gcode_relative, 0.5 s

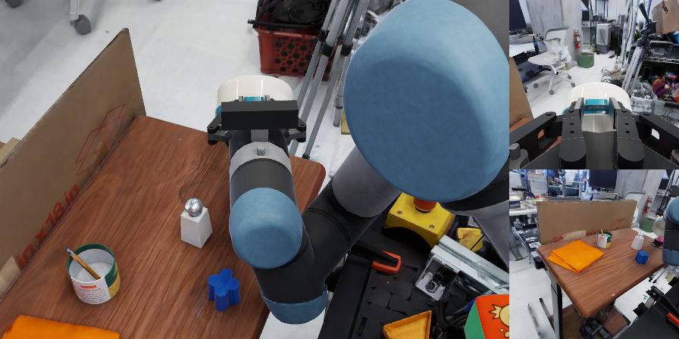R 600 -200 151, 43 -87 -25, -90 -44 -1, 30. Camera 330 418 764, 27 -61 -74, -92 -40 0

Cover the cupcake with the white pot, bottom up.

G91 G1 X-5.6 Y16.7 Z-8.2 A0.2 B0.1 C0.1 S0.1
